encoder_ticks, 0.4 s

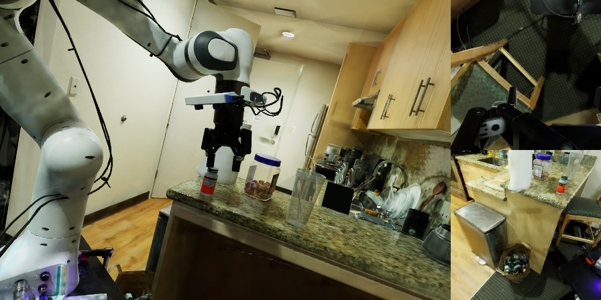R joints -9 -42 -9 -146 -20 105 -13, 302 -173 181, -2 -22 -97, -1 97 -22, 87. Camera -211 -669 341, 71 69 -15, 70 -66 26
1941,1569,1945,386,1824,3247,1903,87

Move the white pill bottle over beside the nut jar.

1983,1638,1976,428,1881,3267,1943,87
